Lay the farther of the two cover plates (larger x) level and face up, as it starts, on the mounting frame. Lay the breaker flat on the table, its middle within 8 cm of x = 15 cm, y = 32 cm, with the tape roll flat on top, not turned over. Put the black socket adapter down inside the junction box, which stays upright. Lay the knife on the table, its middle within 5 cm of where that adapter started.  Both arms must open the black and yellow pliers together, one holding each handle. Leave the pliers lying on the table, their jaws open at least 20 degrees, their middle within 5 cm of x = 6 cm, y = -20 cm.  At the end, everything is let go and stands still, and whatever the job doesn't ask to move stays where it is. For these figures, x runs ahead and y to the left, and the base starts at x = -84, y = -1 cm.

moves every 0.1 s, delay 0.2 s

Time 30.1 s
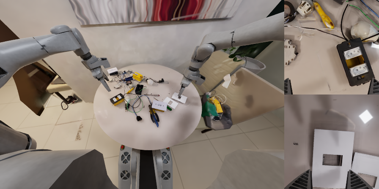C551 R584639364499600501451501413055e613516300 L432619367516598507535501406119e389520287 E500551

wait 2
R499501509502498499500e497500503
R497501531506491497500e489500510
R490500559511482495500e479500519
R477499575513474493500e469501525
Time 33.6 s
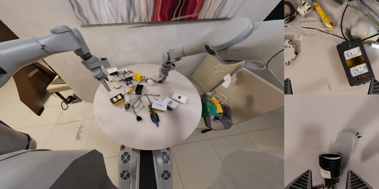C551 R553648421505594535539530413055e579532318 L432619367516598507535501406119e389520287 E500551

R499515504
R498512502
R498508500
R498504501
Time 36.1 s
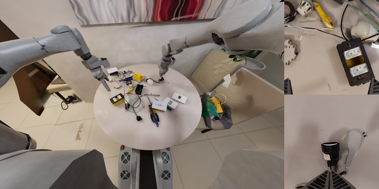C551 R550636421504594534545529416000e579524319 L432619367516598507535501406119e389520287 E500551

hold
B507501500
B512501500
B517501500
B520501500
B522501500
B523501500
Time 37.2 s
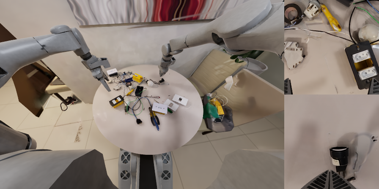C551 R548632422504594534546529416000e578520319 L431615367516598507535501406119e388517287 E500551

B508501500
hold
hold
hold
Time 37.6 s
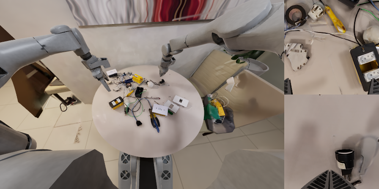C551 R549637420504594534545529415000e578526318 L430620367516598507535501406119e387522287 E500551

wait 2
R502505498499498500540
R505510495498497499540
R508514494497496499540
R508515493497496499520
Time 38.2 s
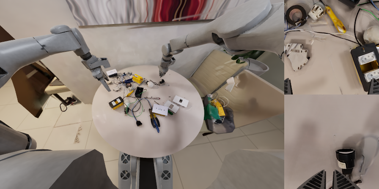C551 R549638420503594533546528416023e578526318 L430620367516598507535501406119e387522287 E500551

R508516493497496499511
R508515493497496499500
R508515493497497499500
R506510495498498499500
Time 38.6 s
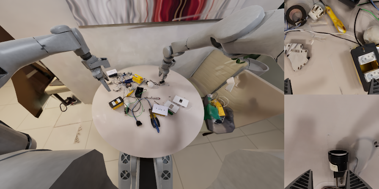C551 R551643418503595530552524418053e578529318 L430620367516598507535501406119e387522287 E500551

R503510498
R502511501
R502513501
R501512500
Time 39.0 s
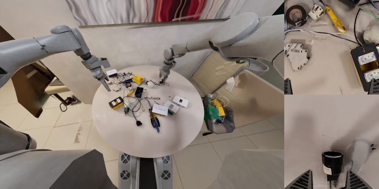C551 R552646417503596528554523419053e579531317 L430620367516598507535501406119e387522287 E500551

R500511500
R499510500
R499507500
R498506500
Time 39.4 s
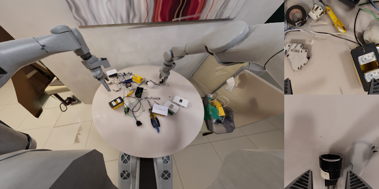C551 R554650418503596528554522419053e577536317 L430620367516598507535501406119e387522287 E500551

R498506500
R498507500
R498507500
R498507500
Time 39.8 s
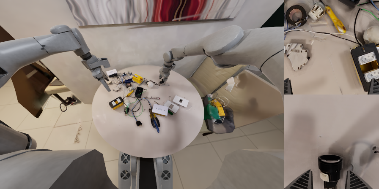C551 R554652418503596528554522419053e576538317 L430620367516598507535501406119e387522287 E500551

R499506500
R499506500
R498505500
R498505500
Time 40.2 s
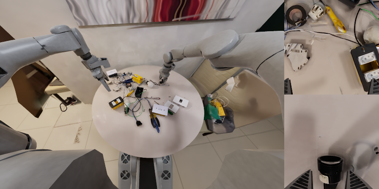C551 R554653418503596528554522419053e575541317 L430620367516598507535501406119e387522287 E500551

R498505500
R498505499
R498505499
R499505500
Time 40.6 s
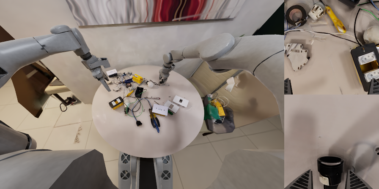C551 R554654419503596528554522419053e575542317 L430620367516598507535501406119e387522287 E500551

R499505500
R498505500
R498504499
R498504499
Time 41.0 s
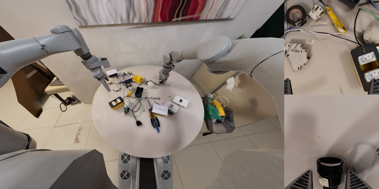C551 R554655419503596528554522419053e574544317 L430620367516598507535501406119e387522287 E500551

R499504500
R499504500
R499503499499500500460
R499502499499500500460
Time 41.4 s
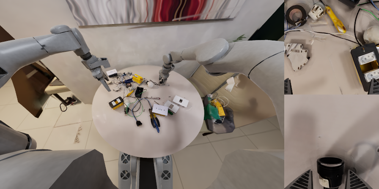C551 R554656419503596528554522419053e573546317 L430620367516598507535501406119e387522287 E500551

R498503499500500500462e499496501
R498503498500500500463e501494502
R497501499500499500463
R499502499
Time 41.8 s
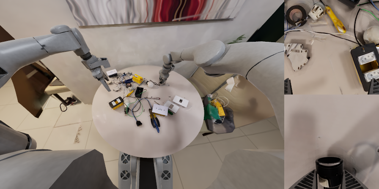C551 R553653420503596528553522418038e571543317 L429617367516598507535501406119e386519287 E500551

R500502500
R500502500
R500502499
R499502499
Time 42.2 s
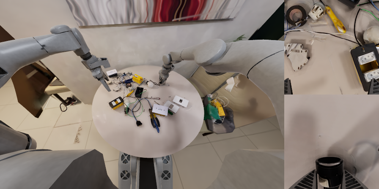C551 R552653420503596528554522419038e571542317 L429617367516598507535501406119e386519287 E500551

hold
hold
R500502500
R500486499
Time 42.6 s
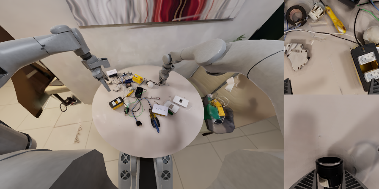C551 R552653420503596528554522419038e571541317 L429617367516598507535501406119e386519287 E500551

R500470498
R496452499500499499490
R491445498500497499490
R494463500
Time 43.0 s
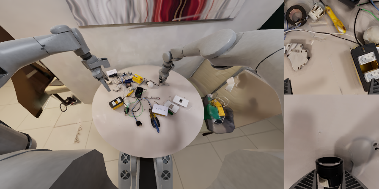C551 R552650417503596526555521419038e575538318 L430620367516598507535501406119e387522287 E500551

R501483504
R504497502
R504499502
R502499502
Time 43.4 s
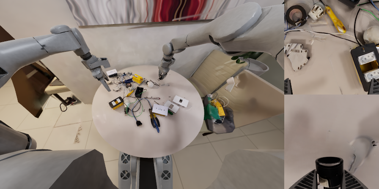C551 R549639416502596526558520421038e576527318 L430620367516598507535501406119e387522287 E500551

hold
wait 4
R477497494499494499490e491496502
R421491474497477497490e471485504
R368487442494458494490e447473504
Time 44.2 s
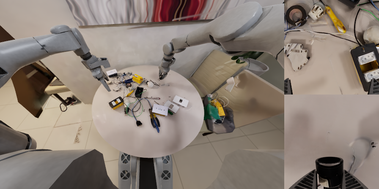C551 R549639416503596526558520421038e575525318 L430620367516598507535501406119e387522287 E500551

R404491454495470495490e460480502
R415494439495468492490e456480497
R419498422494462488490e451477493
R432501426494467490490e456481492
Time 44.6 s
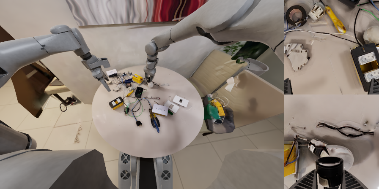C551 R513635399500598521585511449038e561518319 L430620367516598507535501406119e387522287 E500551

R473501466498485495490e479491495
R494500491500495498490
R498499499
R498500499
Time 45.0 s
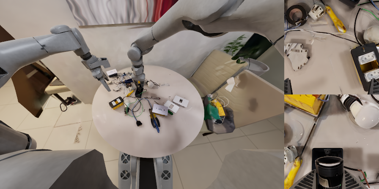C551 R493635379504599516598499479038e549513317 L430620367516598507535501406119e387522287 E500551

R498500498
R498501498
R498501499
R498500499
hold
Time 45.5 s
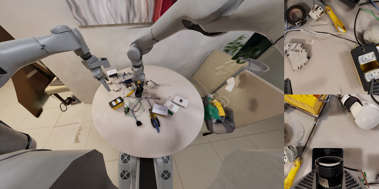C551 R493635379505599516598499480038e549512317 L430620367516598507535501406119e387522287 E500551

hold
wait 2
R500507499
R499513500
R499516501500501500490
